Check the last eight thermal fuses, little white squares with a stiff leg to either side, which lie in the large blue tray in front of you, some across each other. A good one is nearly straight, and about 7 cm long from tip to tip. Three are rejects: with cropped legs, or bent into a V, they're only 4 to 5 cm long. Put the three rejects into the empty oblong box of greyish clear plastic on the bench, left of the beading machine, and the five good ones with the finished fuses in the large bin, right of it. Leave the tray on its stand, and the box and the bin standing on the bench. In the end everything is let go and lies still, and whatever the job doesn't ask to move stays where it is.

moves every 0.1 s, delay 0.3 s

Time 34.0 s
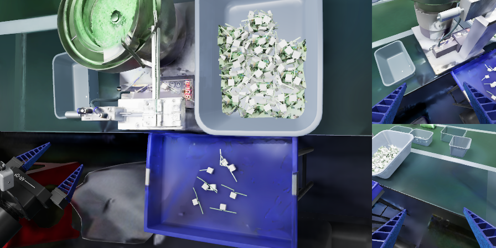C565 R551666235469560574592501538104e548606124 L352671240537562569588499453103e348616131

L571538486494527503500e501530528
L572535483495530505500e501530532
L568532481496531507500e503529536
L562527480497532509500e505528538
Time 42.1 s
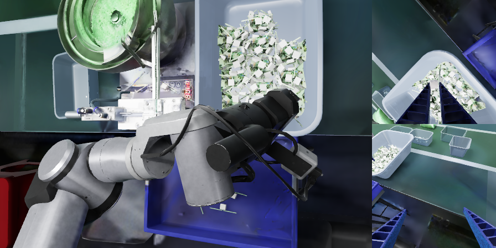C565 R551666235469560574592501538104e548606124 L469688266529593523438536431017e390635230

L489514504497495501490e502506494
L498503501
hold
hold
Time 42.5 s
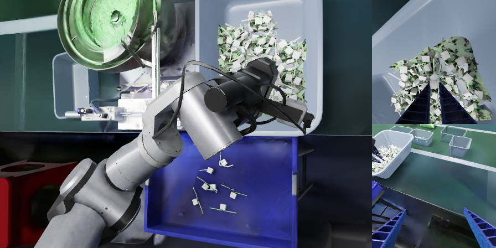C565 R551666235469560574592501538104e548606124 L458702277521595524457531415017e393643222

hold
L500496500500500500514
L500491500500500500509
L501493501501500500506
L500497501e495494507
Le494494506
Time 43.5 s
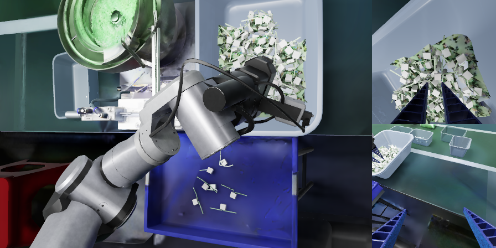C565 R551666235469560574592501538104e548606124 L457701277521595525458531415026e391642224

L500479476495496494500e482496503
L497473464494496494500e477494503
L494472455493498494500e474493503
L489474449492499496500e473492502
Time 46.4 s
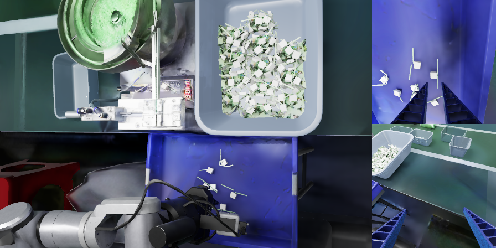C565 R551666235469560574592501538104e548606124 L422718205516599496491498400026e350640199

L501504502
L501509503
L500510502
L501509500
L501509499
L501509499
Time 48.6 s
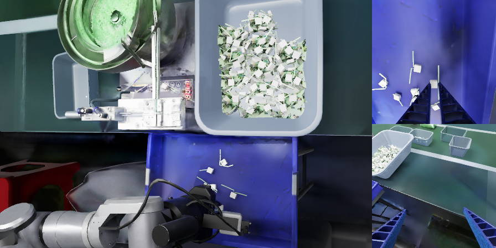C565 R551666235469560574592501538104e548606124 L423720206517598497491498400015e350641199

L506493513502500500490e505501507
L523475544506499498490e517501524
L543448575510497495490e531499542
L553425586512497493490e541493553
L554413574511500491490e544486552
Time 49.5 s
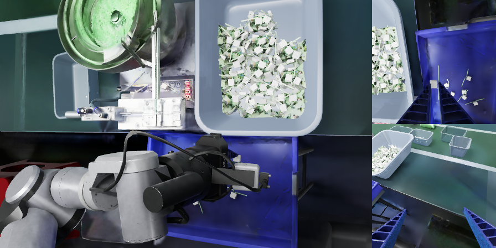C565 R551666235469560574592501538104e548606124 L444687239526596512493514401015e367638220

hold
hold
hold
L501502505500499500490e503501500
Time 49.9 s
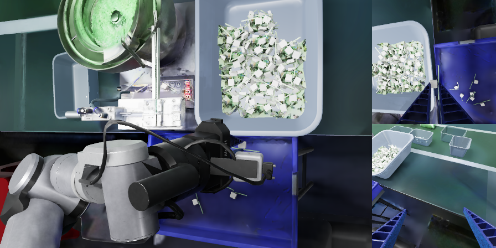C565 R551666235469560574592501538104e548606124 L449677245530594515493518402015e372635226

L505508518501494500490e508504499
L509516534502487500490e514508498
L509525544502483501490e520511496
L504533548502481502490e523513494
L498538547502481504490e523513493
L492540541502483506490e524511493
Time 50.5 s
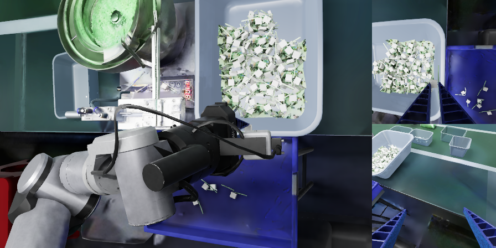C565 R551666235469560574592501538104e548606124 L451681255528594522505521402015e376637226

L489537532502486507490e521509493
L488531521502490507490e517507494
L492519511501494504490e510504496
L496509503e504502498
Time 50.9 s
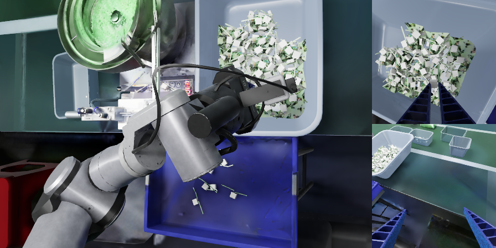C565 R551666235469560574592501538104e548606124 L450696274515594532528527408015e386642223

L499503501
hold
hold
hold
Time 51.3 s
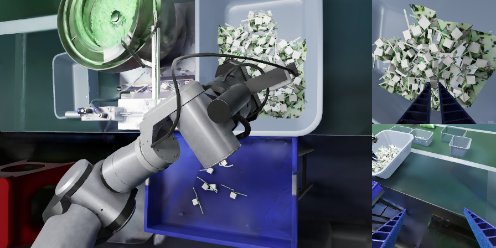C565 R551666235469560574592501538104e548606124 L447702278508594534533529410015e390644222

L500496500500500500514
L500492500500500500511
L500493500500501500508
L501497500e497495506
Le497495505
hold
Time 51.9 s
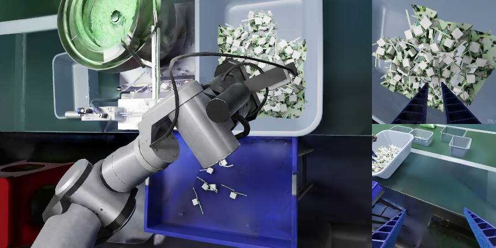C565 R551666235469560574592501538104e548606124 L447701278508594534533529410025e390643222

hold
L501497497e498500500
L504491489500500497500e493499501
L507483478499501494500e486498501
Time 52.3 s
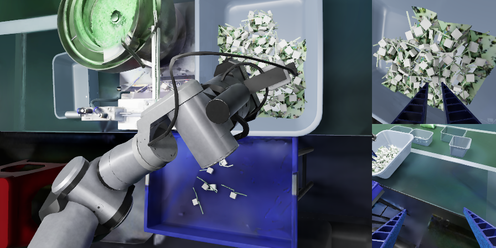C565 R551666235469560574592501538104e548606124 L447701278508594533533529410025e389642224

L507477467498502493500e482498500
L505473458497504493500e480497500
L501473451496505493500e478496499
L497476449496505494500e478495499
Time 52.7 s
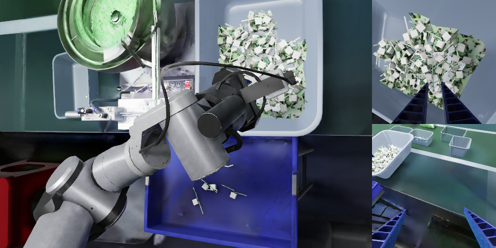C565 R551666235469560574592501538104e548606124 L449696272514594532535526410025e385642224

L493480452497506496500e481495499
L492485461498505498500e486496499
L494491475498503499500e492498499
L497497489e497499500
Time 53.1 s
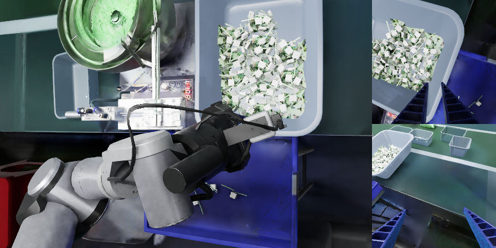C565 R551666235469560574592501538104e548606124 L449685252524593526531518407025e377640223

L499500497
hold
hold
hold
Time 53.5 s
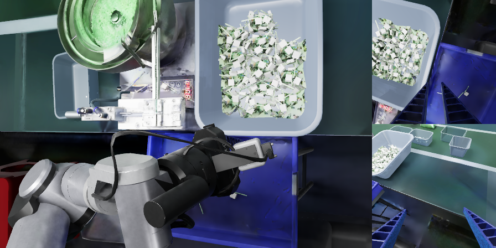C565 R551666235469560574592501538104e548606124 L448682244527594523528516405025e372639222

L490510496498499502500e492501495
L466536486494495504500e471503481
L437565467489492508500e447503462
L415579443485491511500e436496447
L410573424483492511500e438487443
L420555420483494510500e450481450
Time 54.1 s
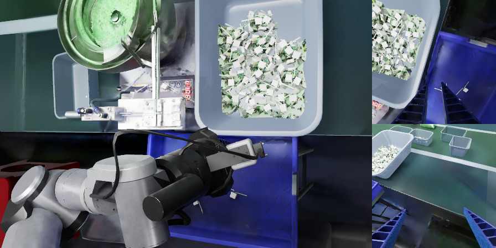C565 R551666235469560574592501538104e548606124 L438692240522596519532512406025e365639216

L448530442488497506500e471484467
L479510476495499502500e488493487
L496502495
hold
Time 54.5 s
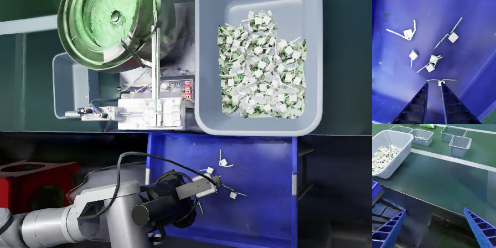C565 R551666235469560574592501538104e548606124 L408717214508600501541497409025e344635197

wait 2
L501505500501504500500
L502509499501508500500
L501509499500507500500
L500508501500503500500
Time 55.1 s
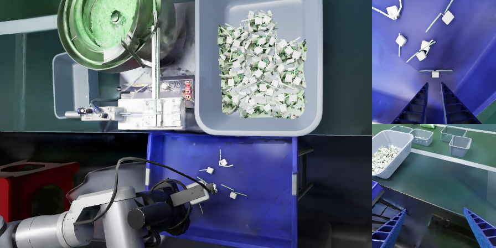C565 R551666235469560574592501538104e548606124 L403720208507600497540494409025e341634194

L500509501
L500509500
L500506499
L499505499
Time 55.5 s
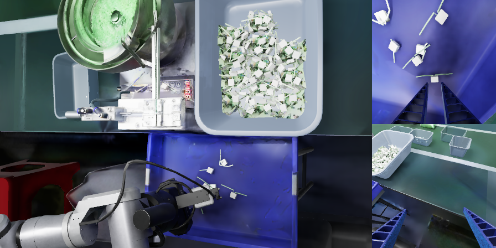C565 R551666235469560574592501538104e548606124 L404723207507600497534494406025e342634194

L500506500
L499504500500500500475
L499501500500500500475
L499501500500500501487
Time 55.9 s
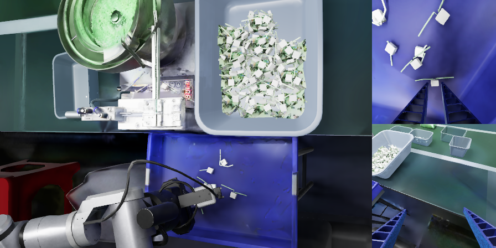C565 R551666235469560574592501538104e548606124 L404726207507600497534495406025e343635193

L499501500500500501487
L499500500500500500487
L499495500
L499489500
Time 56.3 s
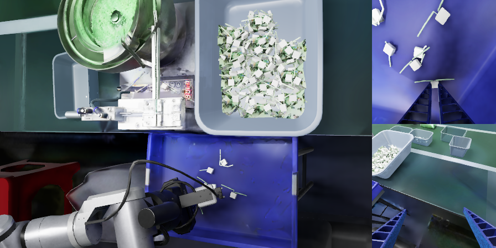C565 R551666235469560574592501538104e548606124 L404726207507600497533495406013e343636193

L501486501
L501485502
L501491501
L500497501
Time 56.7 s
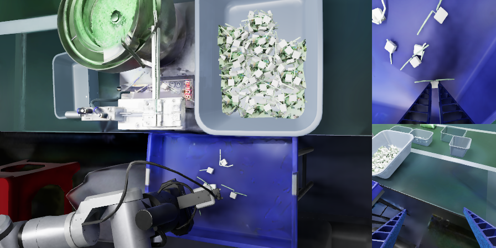C565 R551666235469560574592501538104e548606124 L404724207507600496533494406013e342635193

hold
hold
hold
hold
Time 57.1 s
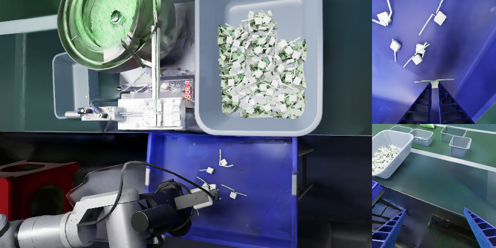C565 R551666235469560574592501538104e548606124 L404721207507600497533495406013e343634195

L517491516503503497490e507504507
L556467552510511489490e523512525
L597432584518520480490e541516545
L612403587523525476490e553512554
L565436547514515486490e533504532
L550442529512513489490e529499526
L544447520510514491490e528499523
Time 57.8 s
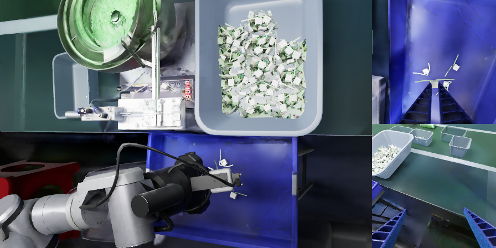C565 R551666235469560574592501538104e548606124 L431702231526596510513507401013e352638206

L527466514507507494490e516498514
L504494502
hold
hold
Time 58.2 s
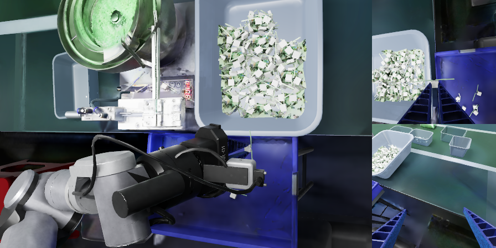C565 R551666235469560574592501538104e548606124 L451679243543588519496523403013e365639218

hold
L502502503e501501499
L508505514502501500490e507504500
L514510528505502500490e514506501
L518515538506504501490e521508502
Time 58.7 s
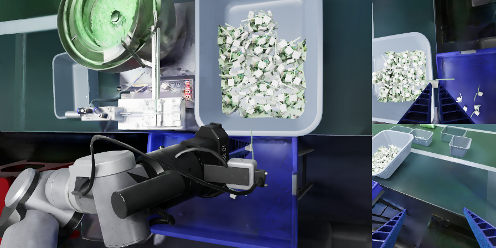C565 R551666235469560574592501538104e548606124 L452678244544588519495524403013e366639219

L519521543507505503490e527509502
L519526545507505505490e530509502
L517530542507507506490e532508501
L514532537506508507490e531507500
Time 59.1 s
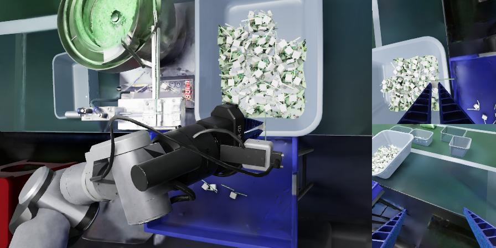C565 R551666235469560574592501538104e548606124 L457681254544587523490530405013e371641219

L510533529505507509490e530505499
L508529521505507508490e526503499
L506523513503506507490e519502499
L502516507501504505490e512501499
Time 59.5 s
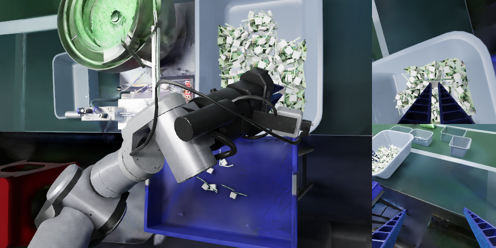C565 R551666235469560574592501538104e548606124 L465694273538588528474540412013e385645220

L501506503e505500499
L499502502
hold
hold
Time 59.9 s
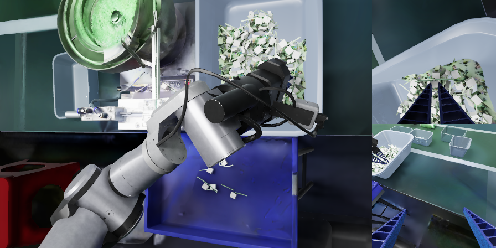C565 R551666235469560574592501538104e548606124 L467702277533590529464540416013e393646220

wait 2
L500496501500499500514
L500492501500500500513
L500494500500500499510e494494508
L500498500e494495506
hold
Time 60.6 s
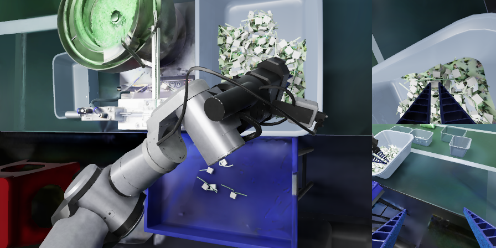C565 R551666235469560574592501538104e548606124 L467702278533590529464540416015e393646220

hold
L502496496e500499501
L505488486e497498503
L507478474500501500500e494496505
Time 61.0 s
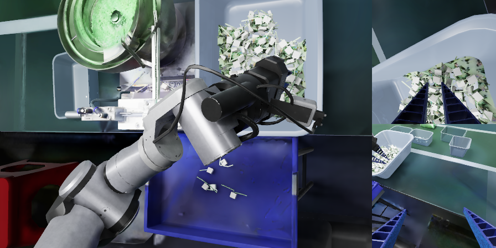C565 R551666235469560574592501538104e548606124 L467701278533590529465540415025e391644222

L507472462499503499500e492494506
L503471454499503500500e490493507
L497474451500503501500e490492507
L494478453500504501500e491493506
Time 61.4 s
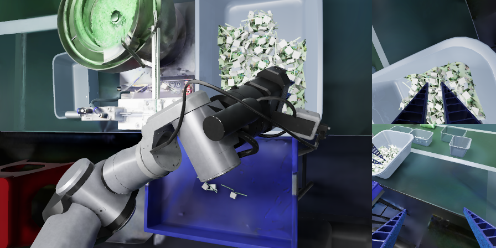C565 R551666235469560574592501538104e548606124 L469694270534590528465540415025e390643223

L491484462499503502500e493494505
L493491476e496496503
L496496491e498498501
L498499498
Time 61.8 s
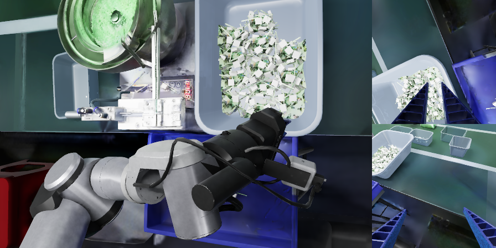C565 R551666235469560574592501538104e548606124 L468685253534590526462538416025e386641225

hold
hold
hold
L478526486496500505500e485505492
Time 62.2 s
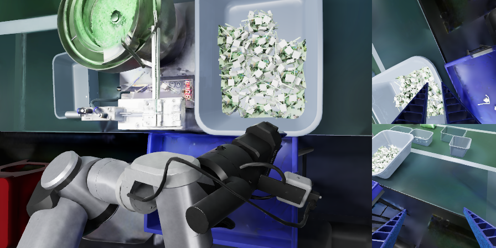C565 R551666235469560574592501538104e548606124 L466683247533591525461537416025e383640225

L427579447485500517500e454513473
L385610403475500525500e433515454
L425567429483500516500e458509468
L455533448489500509500e476503478
L478515474495500504500e487501489
L488508485497500502500
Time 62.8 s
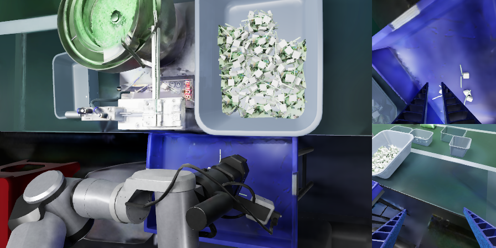C565 R551666235469560574592501538104e548606124 L437712224512599504456509411025e368643215

L501499500
L501500500
hold
hold
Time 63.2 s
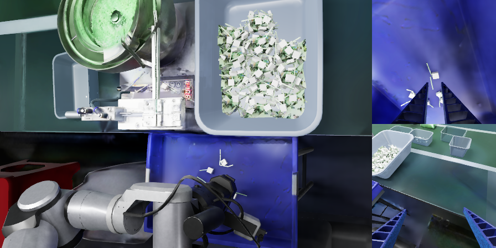C565 R551666235469560574592501538104e548606124 L429718214506600497455500411025e363644210

L499505501
L499510501500498500500
L498510500
L499510499
L500509499
